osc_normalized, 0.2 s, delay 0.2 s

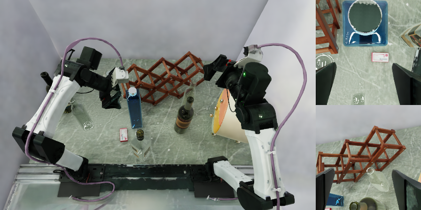R 282 -251 430, 98 11 -19, 4 -94 -33, 87. L 258 126 271, 10 -71 -69, -99 -17 2, 87. Camera -191 -10 947, 52 -4 -85, 0 -100 4

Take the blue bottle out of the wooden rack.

[0.000, 0.000, 0.000, 0.000, 0.000, 0.000, -1.00, 0.002, -0.110, -0.110, -0.003, 0.010, -0.001, -1.00]
